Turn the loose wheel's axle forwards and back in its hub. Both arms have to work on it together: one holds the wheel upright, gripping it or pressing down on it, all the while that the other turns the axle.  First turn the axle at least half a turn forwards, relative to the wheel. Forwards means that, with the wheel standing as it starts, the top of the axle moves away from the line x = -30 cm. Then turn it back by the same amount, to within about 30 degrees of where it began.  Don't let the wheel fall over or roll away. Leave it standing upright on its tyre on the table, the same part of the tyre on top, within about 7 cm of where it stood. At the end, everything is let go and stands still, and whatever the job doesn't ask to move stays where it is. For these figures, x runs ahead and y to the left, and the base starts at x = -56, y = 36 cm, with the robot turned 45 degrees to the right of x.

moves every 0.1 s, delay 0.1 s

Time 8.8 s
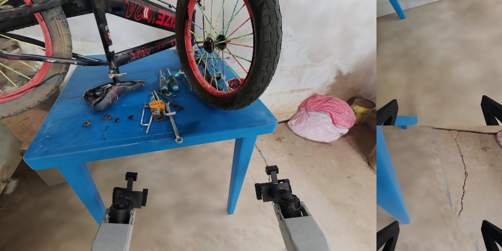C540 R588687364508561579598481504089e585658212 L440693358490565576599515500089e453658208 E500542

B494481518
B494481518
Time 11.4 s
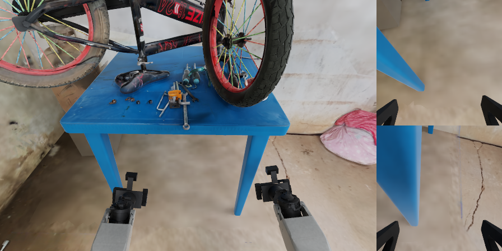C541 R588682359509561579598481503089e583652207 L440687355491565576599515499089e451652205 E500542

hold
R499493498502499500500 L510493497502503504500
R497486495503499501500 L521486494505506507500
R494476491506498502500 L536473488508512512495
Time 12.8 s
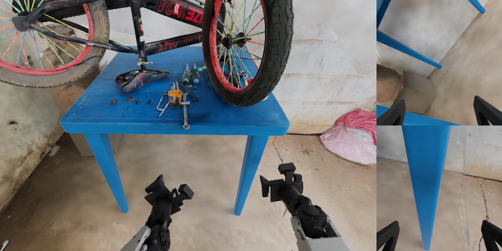C541 R580646347495535594599489509089e584651190 L485640338509526596550582473071e419644197 E500542

R492465489508498503500 L530443489513516523500
R491465490508499503500 L525440493514516524494
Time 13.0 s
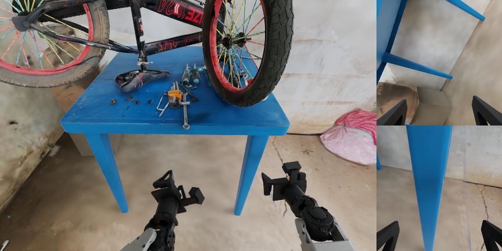C541 R579639345493530595599491510089e584651188 L493630334517521596533591474069e411640204 E500542

R491465491508499504500 L524437495515516524500e467478543
R492465491509499504500 L524434497517517525495e474479544
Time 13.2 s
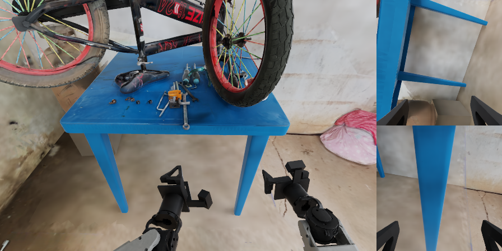C541 R577632344492524597599493510089e583650187 L498620333525517595514597479064e404636212 E500542

R492464492509499503500 L526434497517517523500
R492465492508498503500 L525439499516517522495
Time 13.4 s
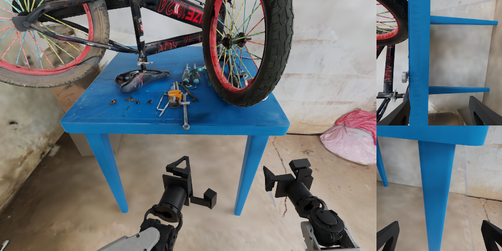C541 R576625342491518598599494510089e581650186 L504607332534510593498599489062e400632220 E500542

R492464493508498503500 L521442501517515523500
R496478496505499502500 L514453502514511518500e486478537
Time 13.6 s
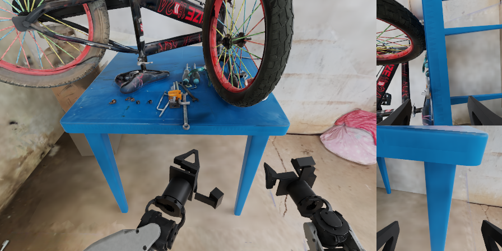C541 R574617341489512599599495511089e581650186 L507599332541508591485599498059e397628228 E500542

R495478497505499502500 L514453504514511517500e490478537
R496485499504499502500 L510466504510508512500
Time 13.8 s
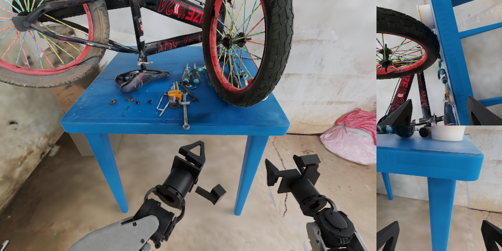C541 R573614340489510599599496512089e580650186 L511591332548505588474596509059e395624235 E500542

R495477498506499502500 L509466506511508512500
R496483498504499501500 L509474503508507511500
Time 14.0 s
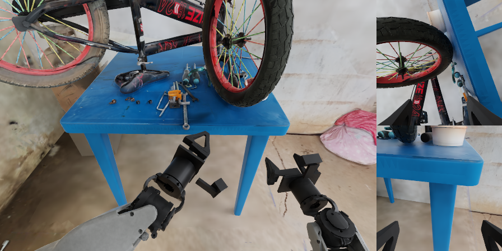C541 R573611340488507599599497512089e580651186 L513585333552503585467593517059e393620240 E500542

R494475498506499502500 L508468509511508512493
R496482500504499501500 L505472509510506510493
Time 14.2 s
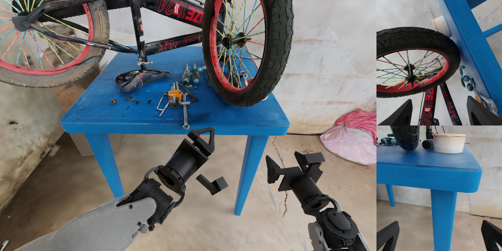C541 R572608339488504599599497512089e579651186 L515580334558503582461589524055e392617245 E500542

R495475500506498502500 L505467512512507512500
R496482500504499501500 L504475510509506510500
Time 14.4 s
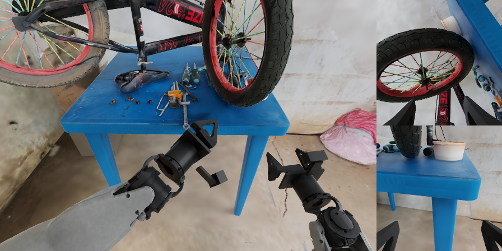C541 R571604339487501599599498513089e579651187 L516574335561501579456583533052e392614249 E500542

R495474500506498502500 L504470517512507512500
R497482500505499501500 L503476515510506509500
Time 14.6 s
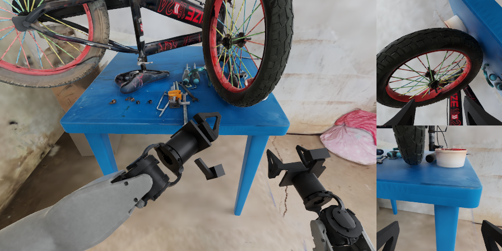C541 R571600339486498599599498514089e579651188 L518569337566501575452578541052e391610254 E500542

R494475501507498502500 L501471521513506512500
R496483501504499501500 L501476515511505510500
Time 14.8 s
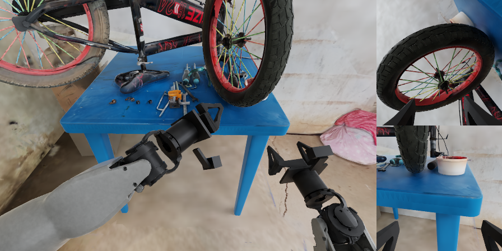C541 R570597339485494599599498515089e578651189 L518564341569500572449570549052e391607258 E500542

R495474502506497501500 L499473525514506512494
R496481501505498501500 L499481520511505509494
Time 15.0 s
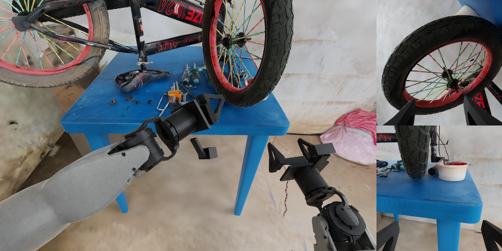C541 R569593339484491598599499516089e578652191 L519559344573498569447562558049e390603261 E500542

R495474502506497502500 L496480529512505511500
R496483501504498501500 L498485519510505509500
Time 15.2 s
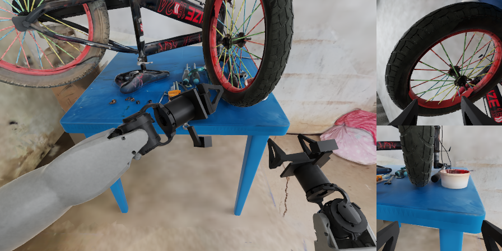C541 R568590339482487598598499518089e578652193 L519556348576499566445553565046e390599264 E500542

R494475503506497501500 L495482531514506511500
R493467504508496502500 L492478543521509515500
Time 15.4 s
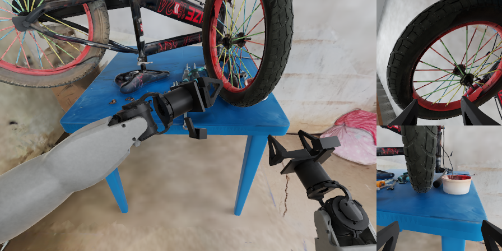C541 R567586340481484597598500519089e578652195 L519553353579498561446543572046e390596267 E500542

R491460505510495503500 L488482554524509518494
R491458506511495503500 L485481557525509516494
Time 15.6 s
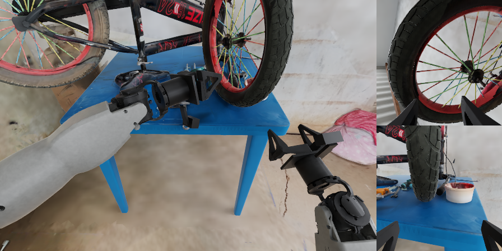C541 R566579341478478595597500522089e578653200 L516551363584499555447522582043e390591271 E500542

R491460507510494503500 L486486554525509515494
R491461507510494503500 L487492554525509514500
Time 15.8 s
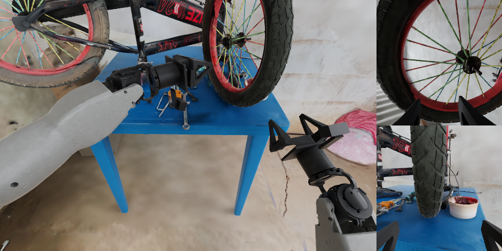C541 R564571342475471592596500527089e578653205 L513548373588499548452500588039e392585276 E500542

R492465507509494502500 L488494549524508512500
R492468507508494502500 L488495545522507510500
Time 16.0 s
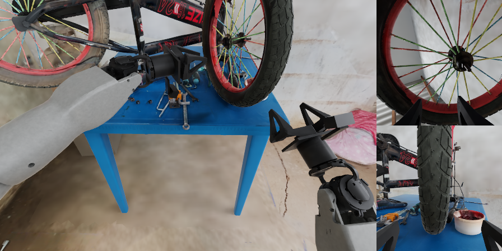C541 R562564343472465589595500530089e578653211 L510549384591500542459481589038e394582281 E500542

R494475506506496502500 L492496534517506507500
R496480505505497502500 L495495526513505504500
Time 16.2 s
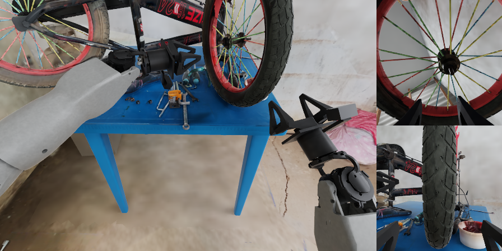C541 R561558344470460587594500533089e578653215 L507549391593501538464467587038e397579284 E500542

R497489502503498501500 L499497513506503502500
R499496501 L502499504e500491503
